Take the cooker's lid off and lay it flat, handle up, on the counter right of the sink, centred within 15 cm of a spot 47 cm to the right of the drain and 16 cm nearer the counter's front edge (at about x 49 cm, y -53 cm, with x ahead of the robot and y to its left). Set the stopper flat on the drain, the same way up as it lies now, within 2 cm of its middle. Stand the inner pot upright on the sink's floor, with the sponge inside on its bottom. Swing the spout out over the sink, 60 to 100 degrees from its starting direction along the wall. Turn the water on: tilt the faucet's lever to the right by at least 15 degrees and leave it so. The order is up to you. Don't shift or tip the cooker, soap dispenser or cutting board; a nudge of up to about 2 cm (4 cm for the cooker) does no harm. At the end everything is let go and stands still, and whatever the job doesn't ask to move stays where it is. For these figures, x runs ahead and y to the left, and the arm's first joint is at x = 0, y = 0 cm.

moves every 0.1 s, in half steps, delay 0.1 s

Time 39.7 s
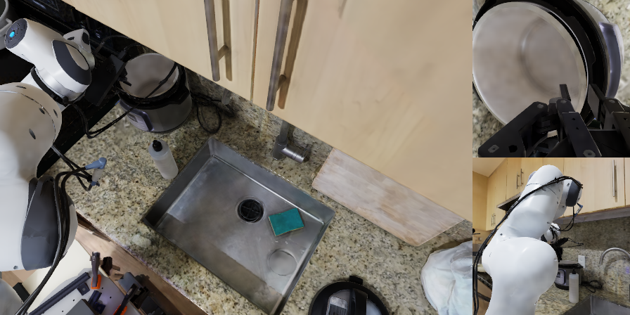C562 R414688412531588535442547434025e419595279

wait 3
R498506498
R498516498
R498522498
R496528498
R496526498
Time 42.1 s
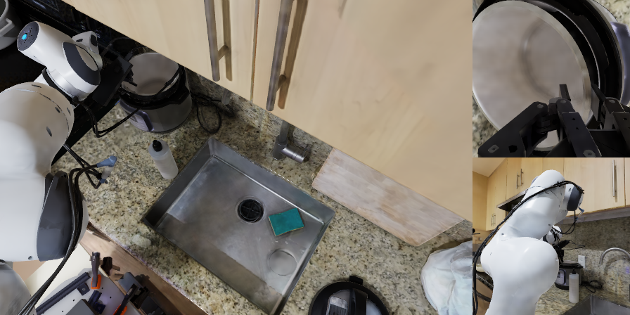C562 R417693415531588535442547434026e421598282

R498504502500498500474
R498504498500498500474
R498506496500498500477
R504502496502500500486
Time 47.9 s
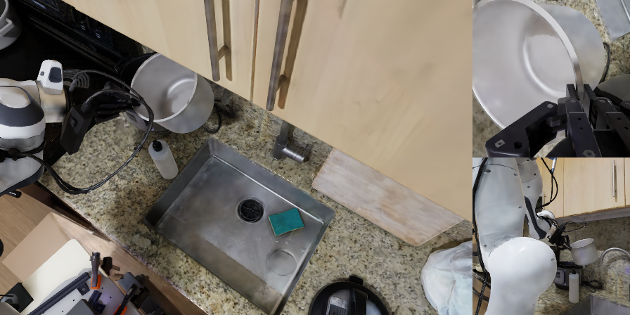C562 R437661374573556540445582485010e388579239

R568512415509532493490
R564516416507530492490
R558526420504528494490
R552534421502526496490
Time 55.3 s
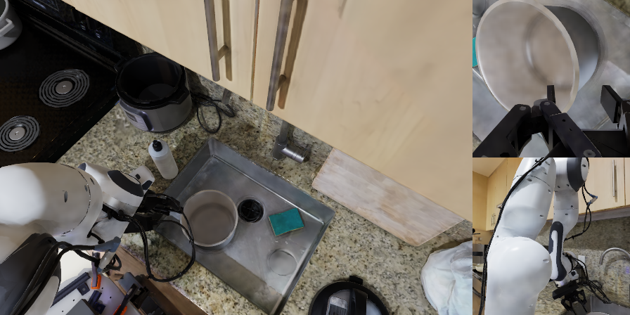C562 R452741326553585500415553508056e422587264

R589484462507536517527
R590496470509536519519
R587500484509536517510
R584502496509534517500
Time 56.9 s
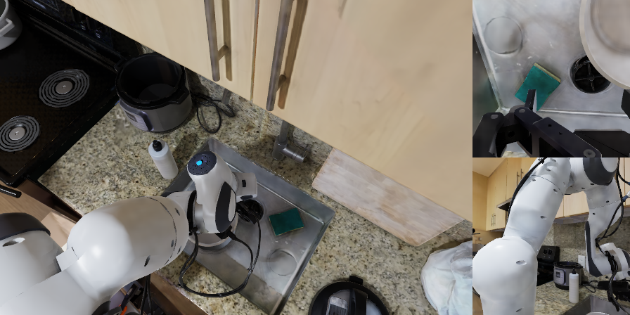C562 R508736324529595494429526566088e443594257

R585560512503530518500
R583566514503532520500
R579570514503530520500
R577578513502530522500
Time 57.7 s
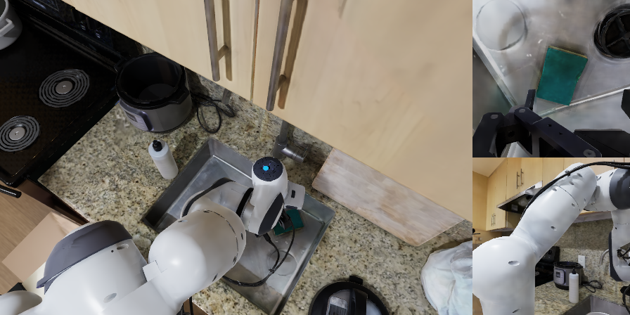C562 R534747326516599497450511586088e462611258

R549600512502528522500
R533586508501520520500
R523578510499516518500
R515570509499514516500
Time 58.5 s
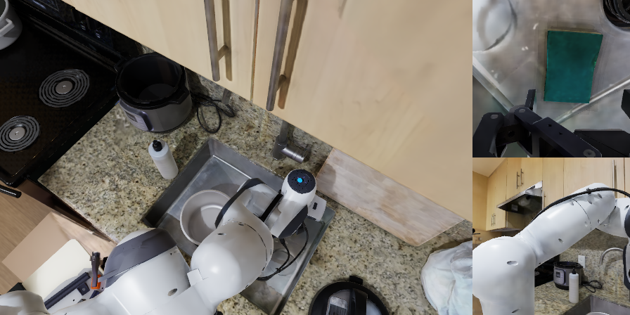C562 R547761328507600500466502594088e472629259

R494550502497506514500
R492550501497506514500
R490548501497506514500
R488546501497506514500
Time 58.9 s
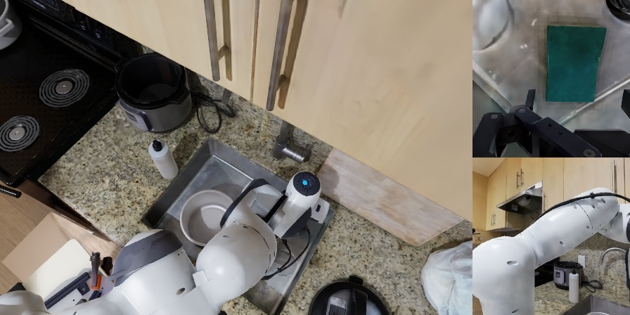C562 R549764328506600501468501595088e473633260

R484540501495504514500
R482536501495502512500
R480532501495502512500
R478530502495502512500
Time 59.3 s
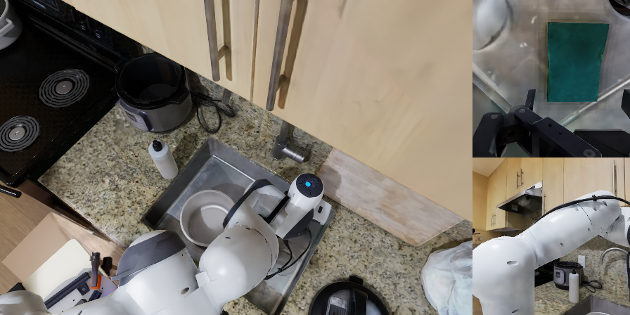C562 R550766328505600501470500595088e474635260

R476530502495500512500
R476530502495500512500
R480528503497500510500
R488520503
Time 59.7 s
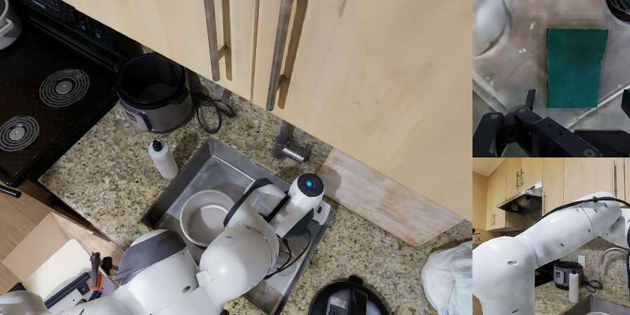C562 R548767328502600500470500595088e474637260

R496510500
R502502496
R504496496
R502496496
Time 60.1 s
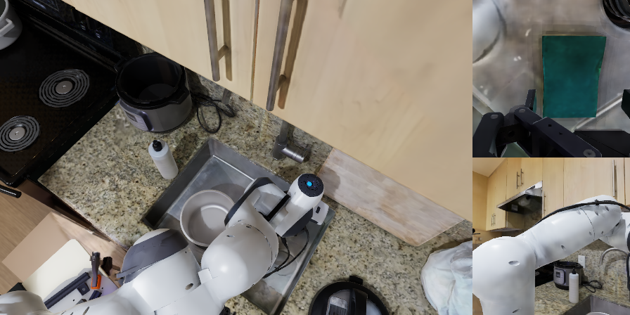C562 R547770329499600500470500595088e474639261

R500496498
R498498498
R496498498
R496498498
R496498498
R498498498
R498498498
R498498498
R498498498
R496498498
R496498498
R496498498
R496498498
R500514502
R504532504
R507546509500502498500
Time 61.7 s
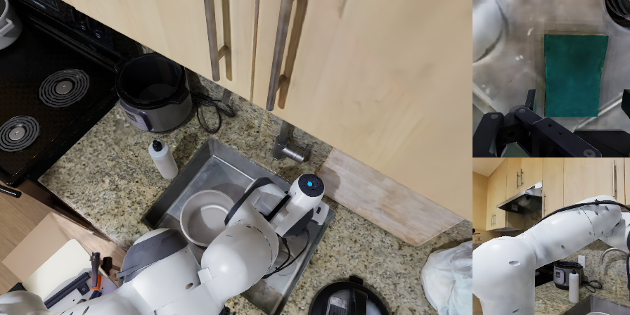C562 R547770328500600499470501595088e474639262

R509556513
R513560517
R519558519
R521556520504504496500
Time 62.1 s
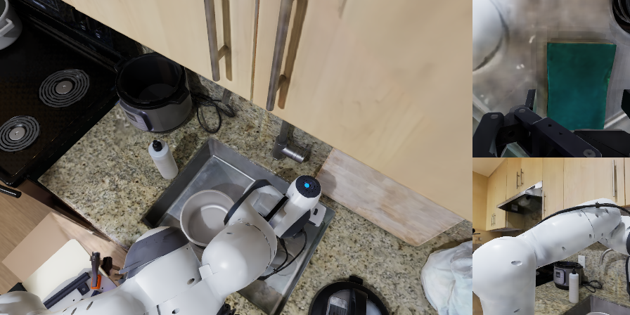C562 R546775327499600497470502595088e474642263

R523556518504504496500
R523554518504504496500
R523556520504504496500
R519542517506502496500
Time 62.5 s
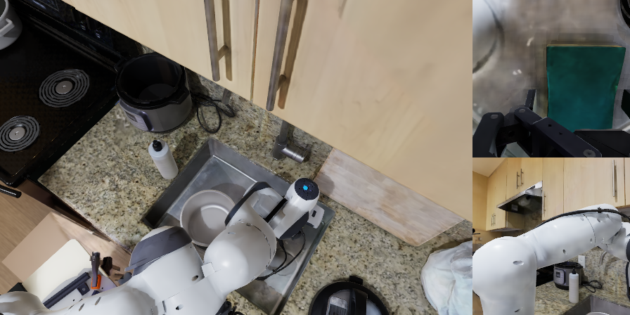C562 R546781327498600497470503595088e475646264

R515528515506502496500
R511516511506502496500
R509510509504502496500
R509508509504502496500
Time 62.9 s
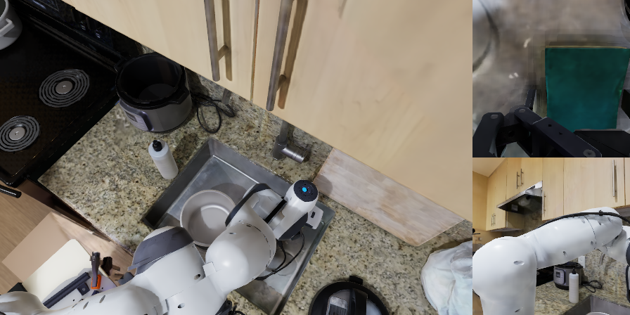C562 R546783327499600497470502595088e475648265

R510508507
R508510507
R508510507
R507510509504502496460
R507510509504502496460
R506510506504502498460
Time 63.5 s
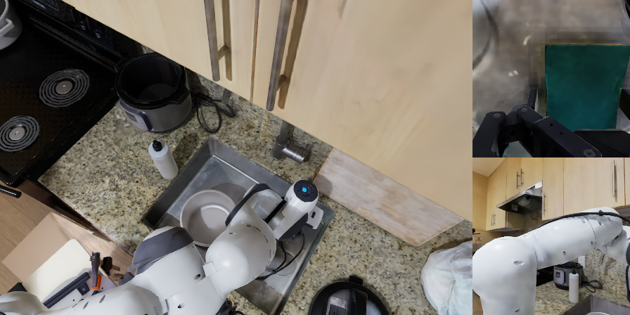C562 R547783328499600498470502596080e475648265

R502510504502502498460
R502510502502502500460
R500508502502502500460
R500506502500502500460
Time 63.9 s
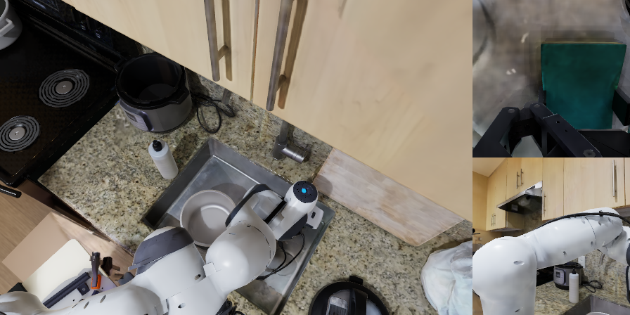C562 R547784328500600499471501596067e475649265

R500506502
R500506502
R500506502
R500506502
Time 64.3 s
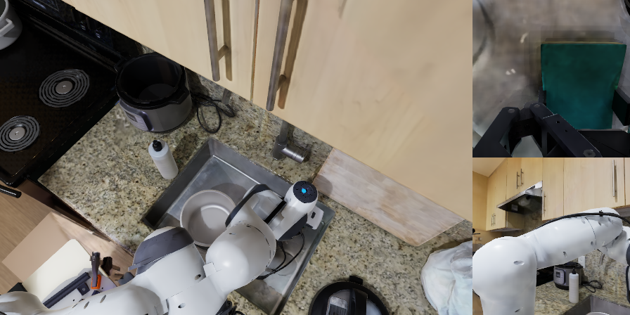C562 R547784328500600499472501596067e475648264

R496494498
R490482495
R484454495
R478424494500498498490
R450390492500496496490
R423362489500496494490
R427380483498496496490
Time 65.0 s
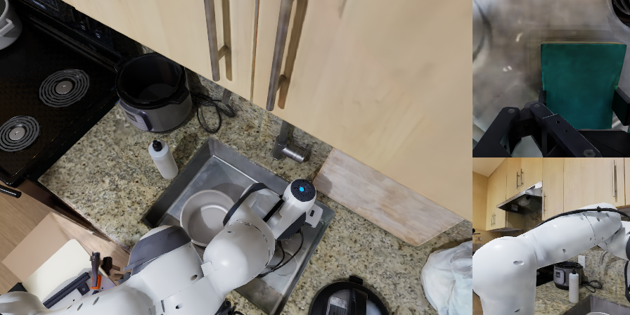C562 R546778330503600502472499596067e474643264

R410374474494496494490
R400368469495496492490
R384366468495494490490
R406392467495494492490
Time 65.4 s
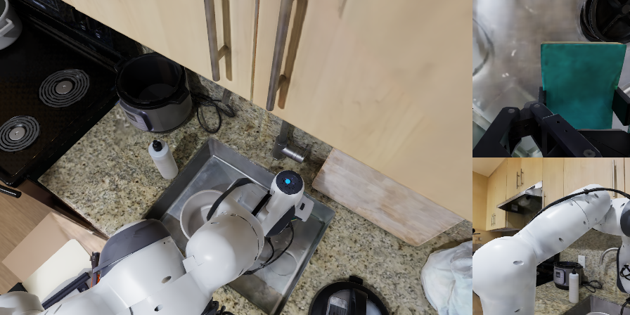C562 R536763332506600503471499596067e468626262

R398392465495494492490
R400406465495492492490
R396416467495492492490
R394422468495490492490
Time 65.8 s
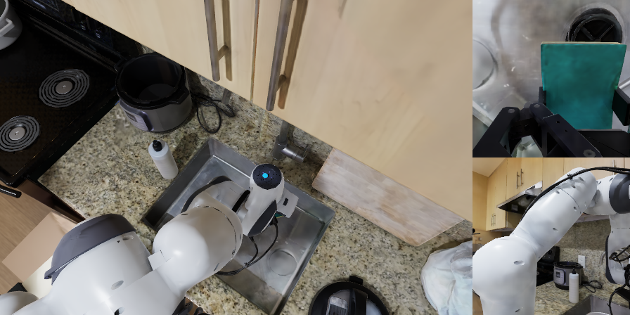C562 R523751331508600504469499595067e460611261

R392432468497490492490
R392440468497490492490
R396448467497490492490
R394458466497488492490
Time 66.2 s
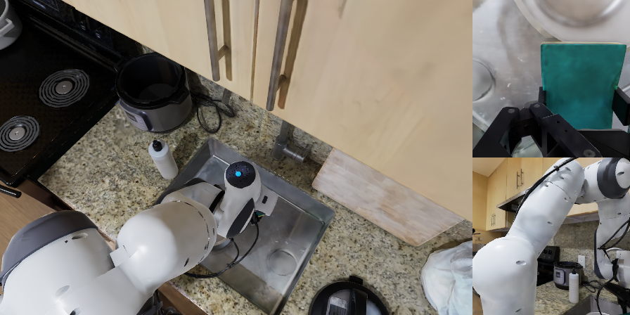C562 R509745330510599505465499594067e451601259

R394466468497486492490
R396472471497486492490
R400486471496486494490
R406500471496484496490
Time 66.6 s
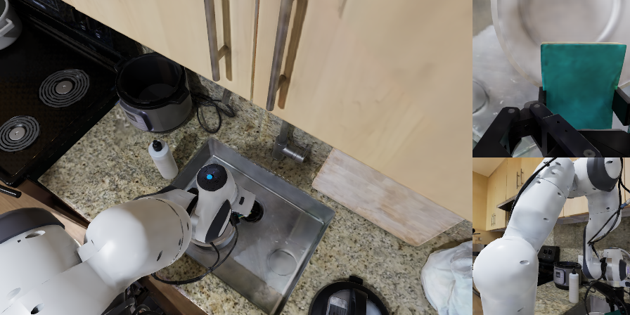C562 R494744329511599506460498592067e444596259

R414508470496484496490
R432528471494482498490
R446546474492482501490
R459558479492482503490
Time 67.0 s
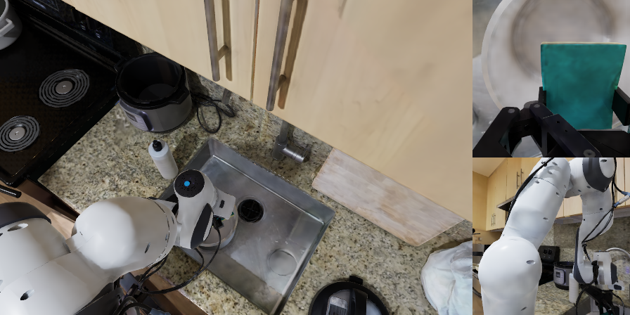C562 R480748327510599506453499588067e442595261

R477574486492484505490
R493586491491484507490
R504590498491482507490
R514592505493482508490
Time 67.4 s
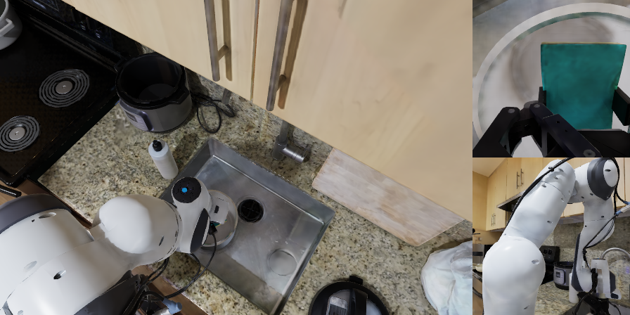C562 R475759324505600503448500586067e446600266

R518586507494482506490
R518578507496484504490
R518562507496484502490
R516548507498486500490
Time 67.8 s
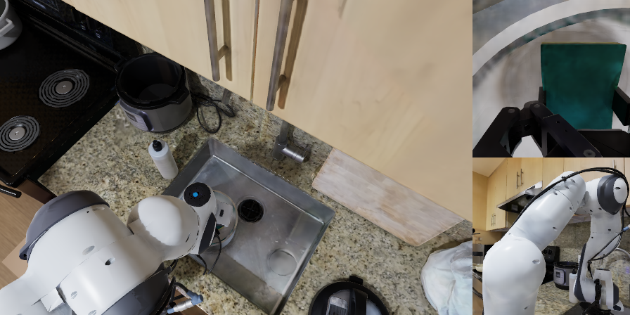C562 R474772323500600501445499583067e453610270

R516536507498488498490
R516528507498490496490
R516522505498492496490
R516516505498492496490
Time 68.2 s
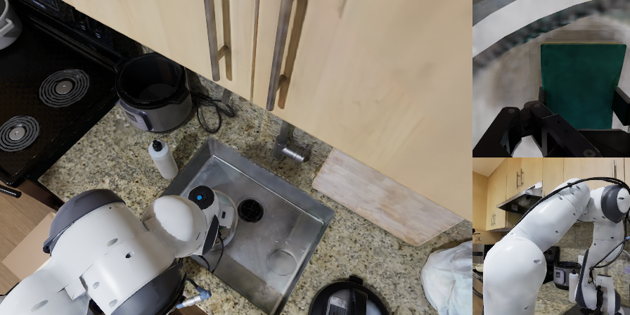C562 R475778323499600500443499582067e456615273

R514514505498492496490
R514514505498492496490
R514514503498492496490
R514510503498494496490
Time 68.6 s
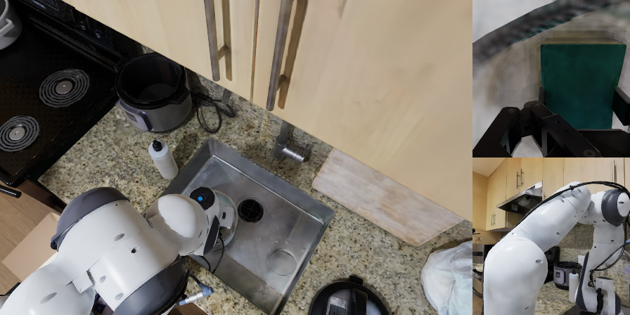C562 R475781324499600500443499582067e457618274

R514504503498494496490
R514500503498494496490
R514498503498494496490
R514498503498494496490
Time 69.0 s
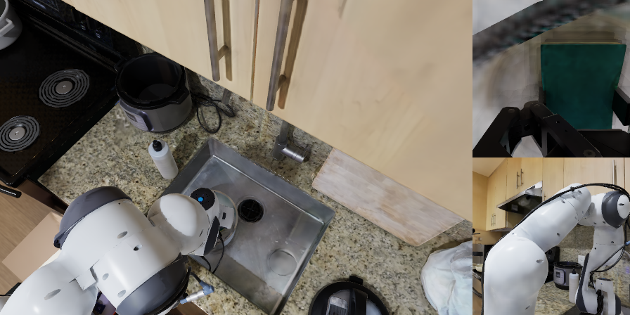C562 R475783324499600500442499582067e457619275

R514498503498494496490
R510498503498494496490
R506500500
hold
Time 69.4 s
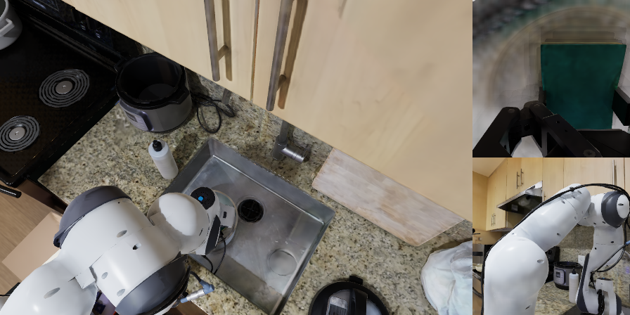C562 R476782324500600500440500580067e457619276

hold
hold
hold
hold
R500498498498502502514
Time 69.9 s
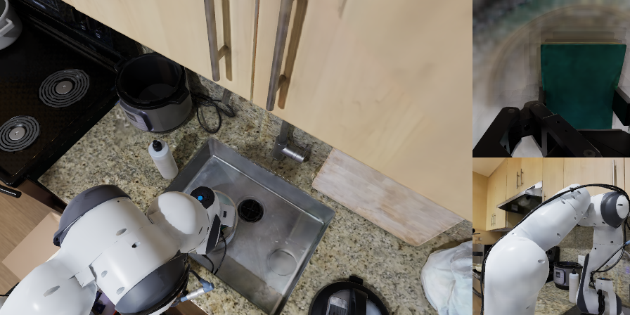C562 R476783324501600500440500580067e457619276

R500498498498502502512
R500498498498502502512
R498498500500500502507
hold
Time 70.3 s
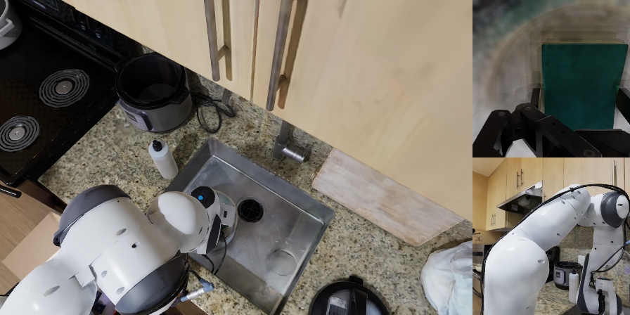C562 R477783324501600499440501580080e457619276

hold
hold
hold
hold
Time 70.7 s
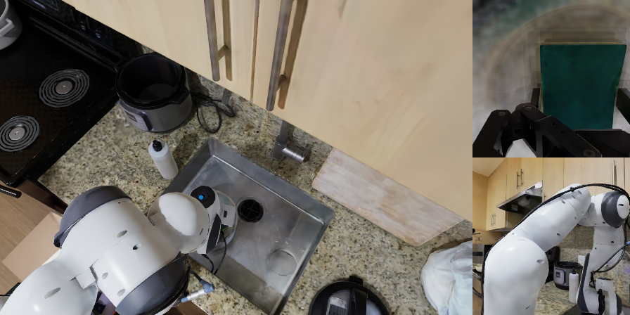C562 R477782324500600500440500580079e457619275

hold
hold
R496488496
R495476492
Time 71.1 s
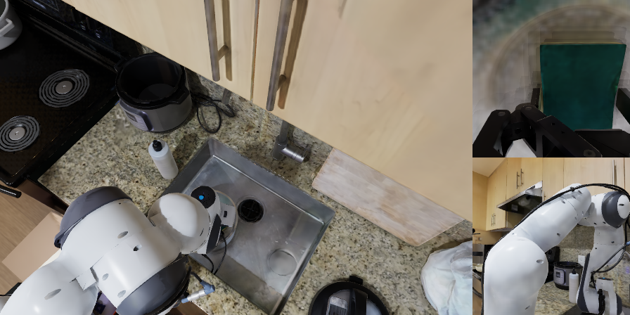C562 R477782324500600500440500580079e457619275

R495444492
R495410490
R495368488
R495340484
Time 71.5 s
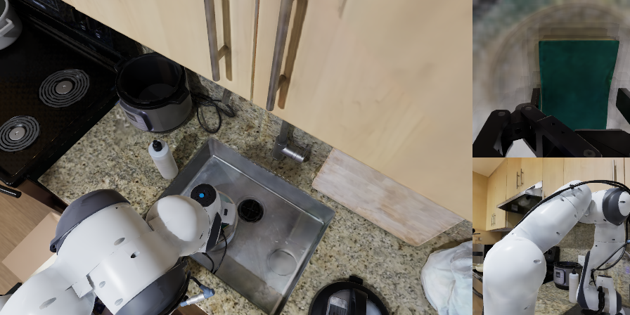C562 R477777326499600501440499580079e457615272

R495324484498502494500
R495320484499502492500
R498326498501504482500
R503334514504506476500
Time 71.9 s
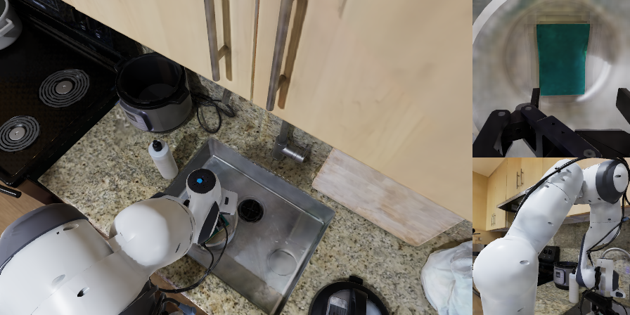C562 R478755328501600502441499580079e449600262

R506344532506510470500
R509350547508514467500
R508360563511518463500
R507366577513518461500
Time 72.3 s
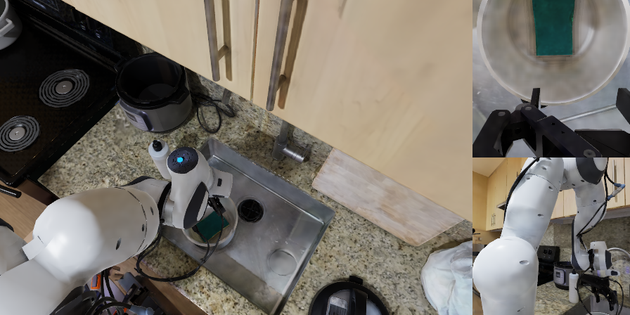C562 R481733336515599506443503582079e434589257

R510376589515520459500
R515380601517522459500
R516388611521522459500
R515392621523522462500
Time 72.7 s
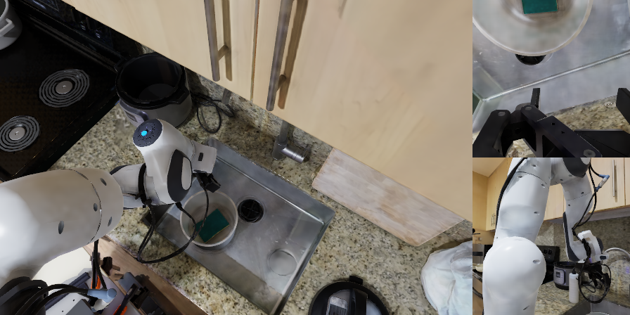C562 R482715350535593511451508587079e423585257

R515398625523522462500
R515400631523522462500
R514404635525522462500
R514412641525522462500
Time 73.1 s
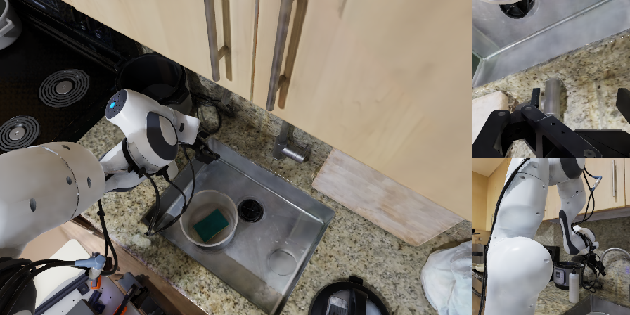C562 R484699367554583515462508592079e420585260

R514418643525522464500
R516422643523522464500
R523438634520518467500
R527452622518516471500
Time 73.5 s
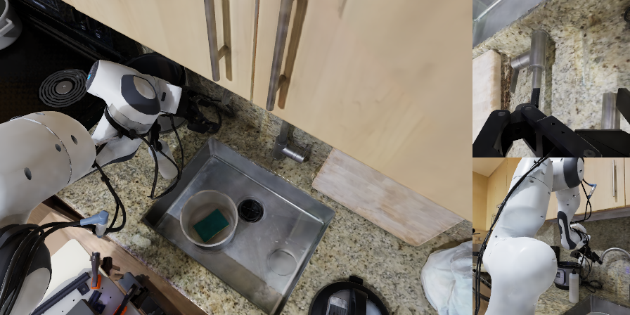C562 R485684385572568516474505596079e420588268

R547490600514510479500
R566522581511506487500
R574540565509504491500
R561542550506502494500
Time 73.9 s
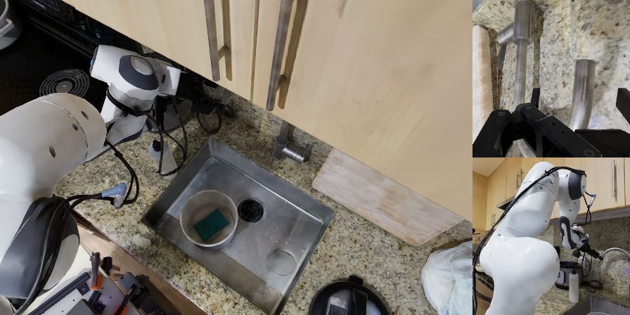C562 R492680396579559515480503598079e423594276

R541536543506500496500
R515522537504498498500
R500512534504496498500
R492504530504496498500
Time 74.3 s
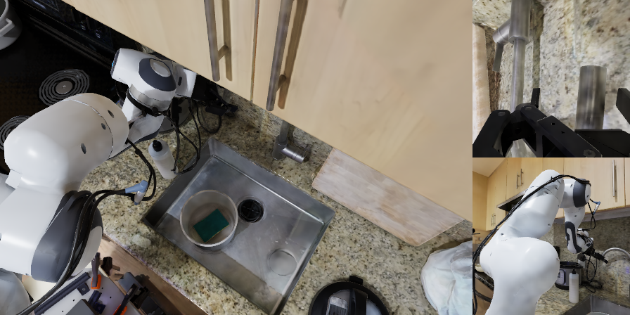C562 R500685398580558513483502598079e427600281

R490502525504494498500
R488502503504494498500
R485504483504494500500
R483506463502496502500
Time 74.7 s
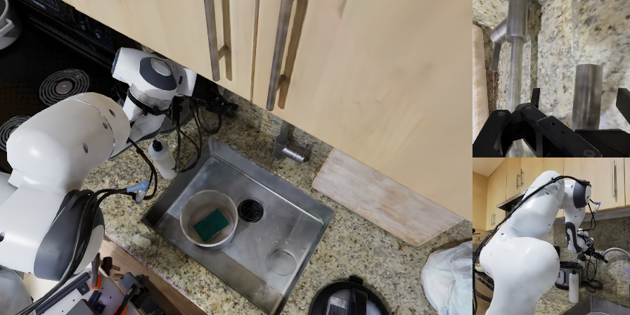C562 R500685399580558513483502598079e427600281

R482504443502496504500
R478500420502494506500
R475496402503494510500
R475496398503494510500
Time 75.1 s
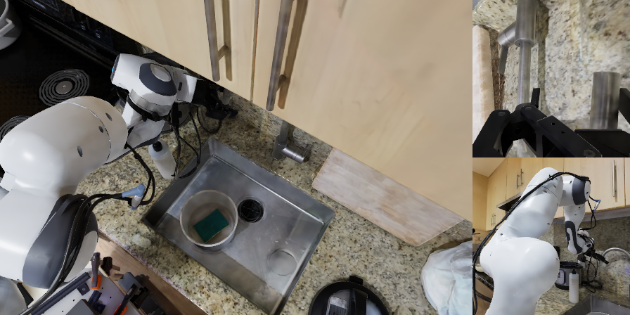C562 R500686394580559513482503598079e426597278

R474496386501496512500
R474498380501498516500
R475502376501498518500
R481502374499498518500
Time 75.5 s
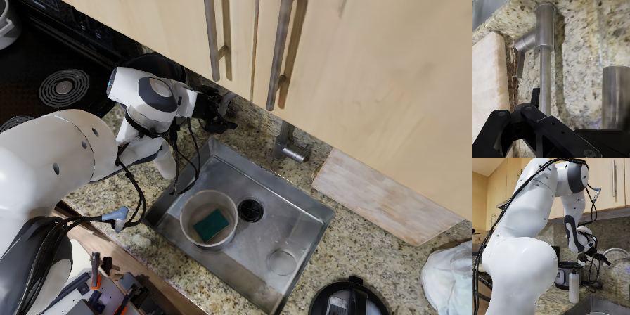C562 R499686381577562514481502598079e423590269

R487502373497496518500
R491500377497496520500
R498500380499496520500
R506500384499496520500
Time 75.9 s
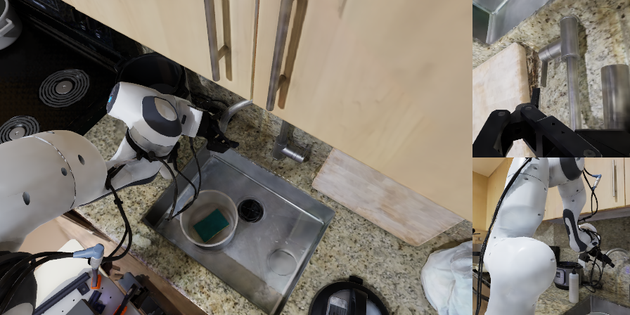C562 R501686366572568513480502598079e419585260

R510500388499496518500
R520500393499496518500
R523498401499496518500
R524498413501496518500
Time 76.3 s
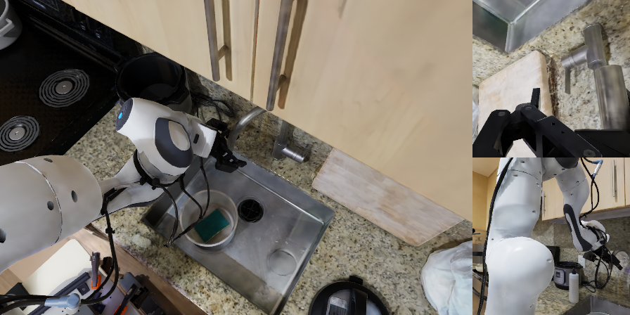C562 R506686352567573512480503598079e416582253

R515498435503496514500
R512498449503496512500
R509498459503496510500
R509498465503496510500
